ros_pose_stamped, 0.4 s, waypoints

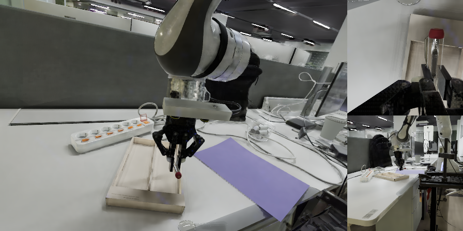R 369 110 82, -21 6 -98, 32 95 -1, 14. Camera 67 318 359, 80 -47 -36, -44 -88 17
pose: {position: {x: 0.3690, y: 0.1104, z: 0.0815}, orientation: {x: -0.162, y: -0.981, z: -0.011, w: 0.109}}
gripper: {position: 0.0139}

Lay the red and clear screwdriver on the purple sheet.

pose: {position: {x: 0.3693, y: 0.1137, z: 0.0823}, orientation: {x: -0.164, y: -0.980, z: -0.015, w: 0.115}}
gripper: {position: 0.0000}
